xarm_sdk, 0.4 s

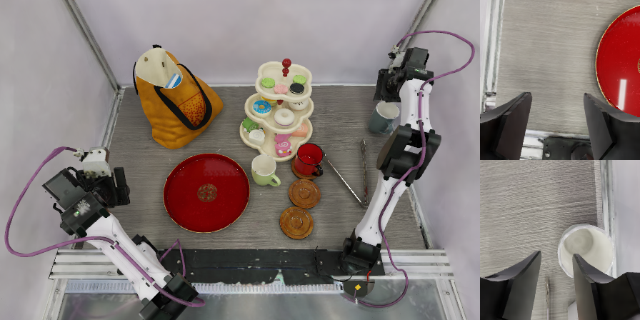R 537 -472 163, 63 -8 -77, -12 -99 0, 36. L 162 379 213, 76 7 -65, 10 -100 0, 60. Camera -176 13 961, 50 2 -87, 1 -100 -2
right.set_servo_cartesian([537.0, -472.5, 162.6, -179.8, -39.3, -7.1])
right.set_gripper_position(350)
left.set_servo_cartesian([161.5, 378.8, 213.2, -179.8, -49.7, 5.4])
left.set_gripper_position(590)

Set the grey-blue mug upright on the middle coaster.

right.set_servo_cartesian([539.8, -476.7, 109.8, -180.3, -39.8, -6.9])
left.set_servo_cartesian([161.5, 378.6, 213.0, -179.9, -49.5, 5.4])
left.set_gripper_position(592)
